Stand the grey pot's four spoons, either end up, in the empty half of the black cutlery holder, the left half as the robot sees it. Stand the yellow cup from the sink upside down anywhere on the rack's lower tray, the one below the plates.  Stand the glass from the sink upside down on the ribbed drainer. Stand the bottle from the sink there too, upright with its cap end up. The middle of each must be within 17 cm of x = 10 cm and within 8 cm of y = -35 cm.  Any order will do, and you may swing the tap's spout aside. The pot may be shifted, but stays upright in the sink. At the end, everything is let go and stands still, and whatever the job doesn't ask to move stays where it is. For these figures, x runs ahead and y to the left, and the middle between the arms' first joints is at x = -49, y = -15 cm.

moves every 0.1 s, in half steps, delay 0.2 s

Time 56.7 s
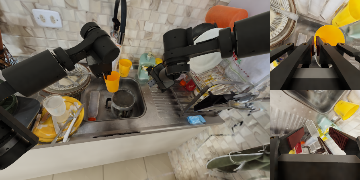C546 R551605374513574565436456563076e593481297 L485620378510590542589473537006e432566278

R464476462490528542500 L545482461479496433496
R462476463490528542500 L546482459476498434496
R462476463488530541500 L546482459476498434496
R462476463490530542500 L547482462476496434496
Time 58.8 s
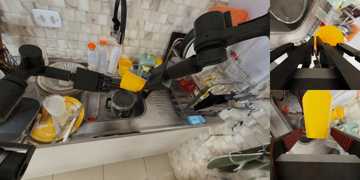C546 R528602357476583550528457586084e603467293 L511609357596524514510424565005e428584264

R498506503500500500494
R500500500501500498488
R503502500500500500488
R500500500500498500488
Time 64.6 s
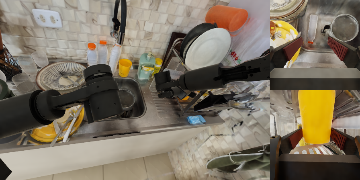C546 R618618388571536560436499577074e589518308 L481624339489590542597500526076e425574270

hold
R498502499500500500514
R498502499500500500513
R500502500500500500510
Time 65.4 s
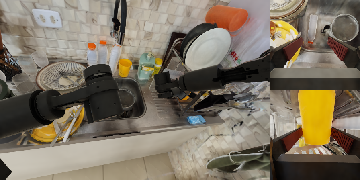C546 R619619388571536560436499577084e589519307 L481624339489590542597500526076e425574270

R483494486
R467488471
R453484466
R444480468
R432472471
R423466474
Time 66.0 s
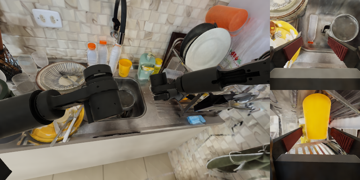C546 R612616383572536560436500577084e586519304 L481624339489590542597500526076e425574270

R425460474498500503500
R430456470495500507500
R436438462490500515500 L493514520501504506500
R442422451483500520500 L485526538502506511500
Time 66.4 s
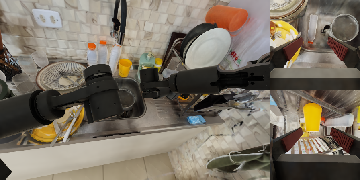C546 R597609377571537559436501577084e583516298 L481624339489590542597500526076e425574270

R450408447481498523500 L480534549504508515500
R454406445480498525500 L476538554506508516500
R466400448479498526500 L475540556506508516500
R478396452479500529500e583372505 L475540556506510516500
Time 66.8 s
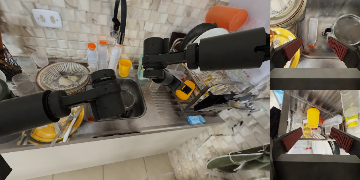C546 R585593366564554554435501576084e586494296 L479630347484588544598507521076e426573271

R496392458477500528500 L475540556506510519500
R508390464477500528500 L475540556506508519500
R517394470479500526500 L477544553504508515500
R520402472480500525500 L482548546503508512500
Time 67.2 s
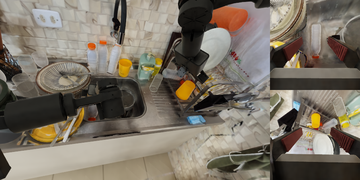C546 R581572356551574544434501575084e603469296 L474638359476583550597519514076e428572272

R517426480486500520500 L490546525503504507500
R510448485491500513500 L495544507
R504476491495500507500 L498526499
R503494500 L500508497
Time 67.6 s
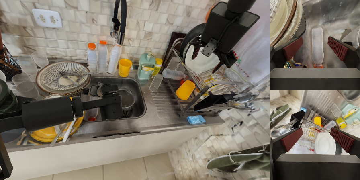C546 R585554351538586534433500574084e623455297 L471647367473580553596526511076e430573272

hold
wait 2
L498526506
L498552513500500503500
L496564512
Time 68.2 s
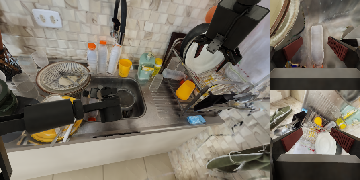C546 R585552351537587533433500574084e626454297 L471650367473580553596526510076e431574271

L495568507
L492560497
L492552487
L500500500500500500500
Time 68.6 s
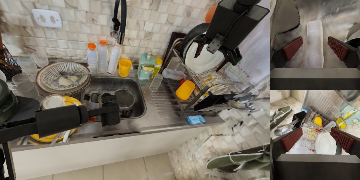C546 R585552351537587533433500574084e626454297 L470661370472579554596526512077e434577270

L500500500500500500500
L510488510
L507490505
L502496501
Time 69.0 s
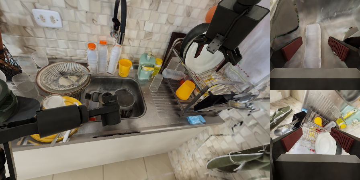C546 R585552351537587533433500574084e626454297 L472659372473579556596523513078e435577270

hold
hold
L493492490494502498492
L485484480487506493492
L480484476486506492504
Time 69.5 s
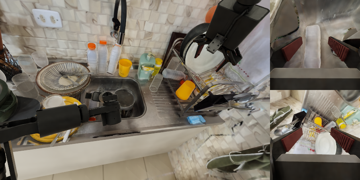C546 R585552351537587533433500574084e626454297 L473658372474579555597523512077e434576271

L479484478486506495509
L490502480484506506509
L496518485483508513500
L505524486482510514500
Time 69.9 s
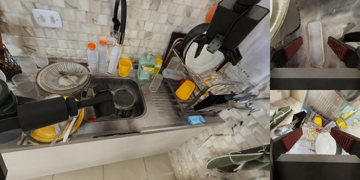C546 R585552351537587533433500574084e626454297 L469656367479585548597522504076e429574271

L505526486483510517500
L508526489483510517500
L507526487483508517500
L505524489487506515500
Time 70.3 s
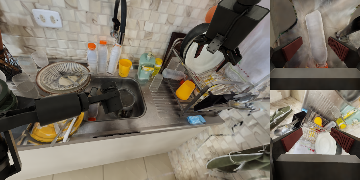C546 R585552351537587533433500574084e626454297 L469661364472588538594533493077e436572274

L507524490489506512500
L503520492497496505500
L501512496505488496500
L498512496509486494500
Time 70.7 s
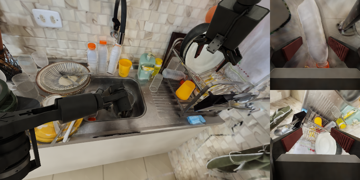C546 R585552351537587533433500574084e626454297 L470666361464588531590541487077e447571276

L498514496509486494500
L495512497509486494500
L495512497509486494500
L496512499509488494500
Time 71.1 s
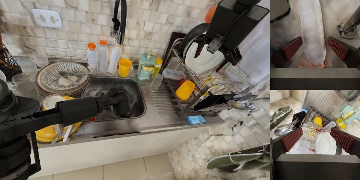C546 R585552351537587533433500574084e626454297 L470669361464587533592538499077e447573275

L497510498507488493500
L497506498502492497492
L498502499500498500492
L503500500500500500484
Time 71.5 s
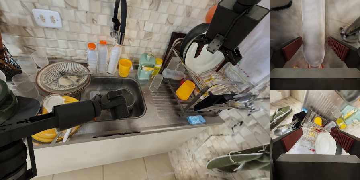C546 R585552351537587533433500574084e626454297 L469671361465587535594534510077e445575273

L500500500500500500484
L500500500500500500484
L500502500500500500484
L500500500500500500492
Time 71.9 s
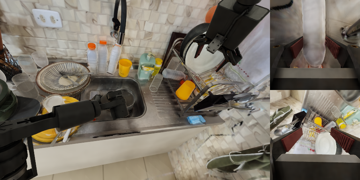C546 R585552351537587533433500574084e626454297 L469671361465587535594534511063e445575273

L500500500500500500492
L500500500500500500492
hold
hold
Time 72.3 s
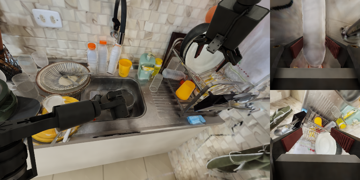C546 R585552351537587533433500574084e626454297 L469671361465587535594534511063e445575273

hold
L506490499500510507490
L513482499500518514490
L516478499497522518490
L516474499497522518490
L517472500499522519490
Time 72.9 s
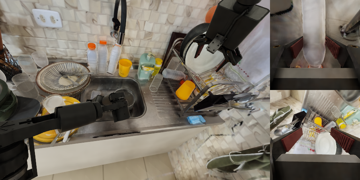C546 R585552351537587533433500574084e626454297 L470669360462585537592540503063e447575274

L517474500499522519490
L515456493504506508490
L509440487507492497490
L515422486507486493490
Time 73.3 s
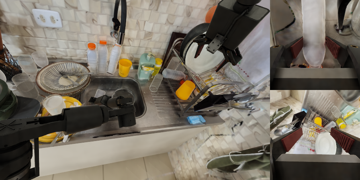C546 R585552351537587533433500574084e626454297 L473663360457580542585551489063e449574275

L516410484509484491490
L530398482505490489490
L540390479504496488490
L552400483500488480490
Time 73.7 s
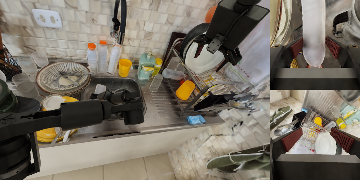C546 R585552351537587533433500574084e626454297 L476646356457580542588547500063e448570277

L555414485494478474490
L563428488490468463490
L570442488485460455490
L571446490484456454490
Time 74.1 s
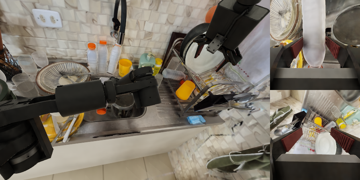C546 R585552351537587533433500574084e626454297 L487626352466587535594532511063e450564281

L571446490482456453490
L570446491483458451490
L569446490485458452490
L570452491484458454490
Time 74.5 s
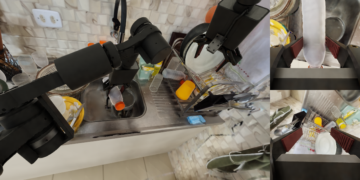C546 R585552351537587533433500574084e626454297 L501615350490598516591503541063e455556285

L572456495482458453490
L574464499483456451490
L578468501483456451490
L580478505485458452490
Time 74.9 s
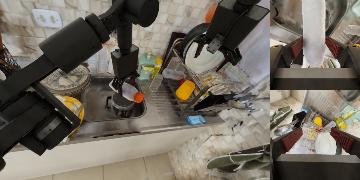C546 R585552351537587533433500574084e626454297 L516605348521597506569481570063e455555286

L583484510485458452490
L587496513485458452490
L590502515485458452490
L593508517485458452490
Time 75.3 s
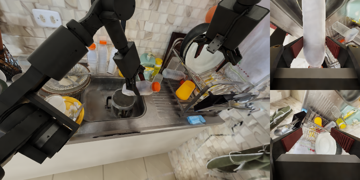C546 R585552351537587533433500574084e626454297 L534600351553585508532472590063e453564282

L594512520484458454490
L595516521482456453490
L596516520485456452490e515574424
L592518516485460455490e514564426
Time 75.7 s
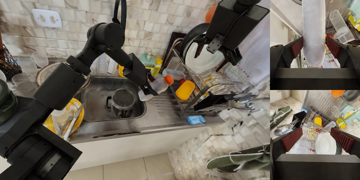C546 R585552351537587533433500574084e626454297 L553601356575563520491479597063e457579271

L583522518486462458490
L556538511493474473490
L531556498497490488490e498520469
L510556500496496495490e475508494
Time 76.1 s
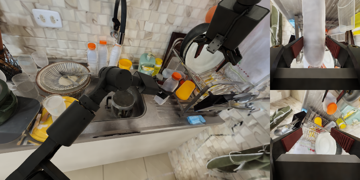C546 R585552351537587533433500574084e626454297 L571604361583540539459496591063e461592257

L501554498
L496540502
L498530499
L500516500e477496508
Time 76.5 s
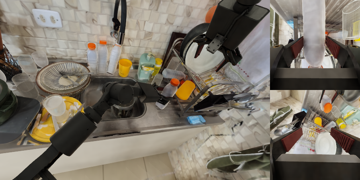C546 R585552351537587533433500574084e626454297 L574614361583538541456499590062e460594254

L500504500e475494511
L497502500
hold
hold
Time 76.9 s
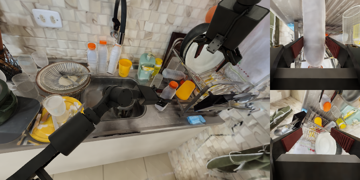C546 R585552351537587533433500574084e626454297 L574617361583538541456500590062e458594254

hold
L500500500500500500525
L500500500500500500525
L500500500500500500520
L500502500500500500507
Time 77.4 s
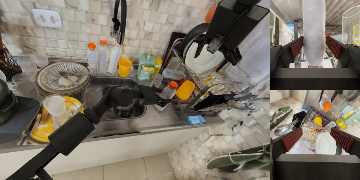C546 R585552351537587533433500574084e626454297 L574617361583538541456500590072e458594254

hold
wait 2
L483492493
L467484484
L455480480
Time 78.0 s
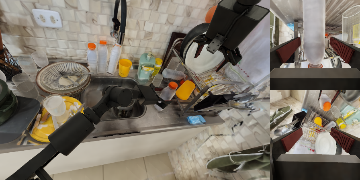C546 R585552351537587533433500574084e626454297 L573617360583538541456500590085e457594254

L450478477e437506489
L444470475e431504490
L438466473
L437458472
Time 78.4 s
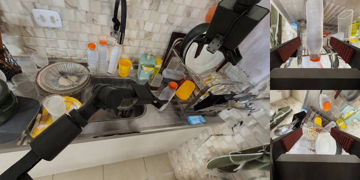C546 R585552351537587533433500574084e626454297 L564612356583538541456500590085e448596251

L437454472
L451464480
L466476486
L481488492
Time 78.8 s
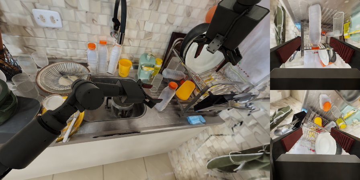C546 R585552351537587533433500574084e626454297 L552603350583538541456500590085e438597248

L494498498e507506493
Le511506495
hold
hold
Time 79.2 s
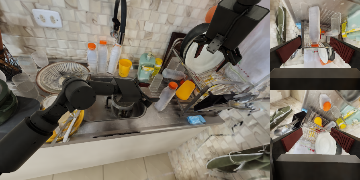C546 R585552351537587533433500574084e626454297 L549601349583538541456500590085e436597247

hold
hold
hold
hold
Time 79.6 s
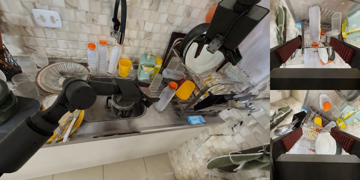C546 R585552351537587533433500574084e626454297 L549601349583538541456500590085e437598246

hold
hold
hold
hold
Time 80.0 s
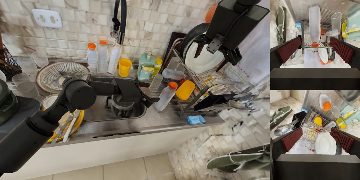C546 R585552351537587533433500574084e626454297 L549601349583538541456500590085e437598246

hold
hold
hold
hold
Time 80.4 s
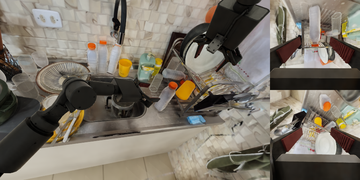C546 R585552351537587533433500574084e626454297 L549601349583538541456500590085e437598246

done
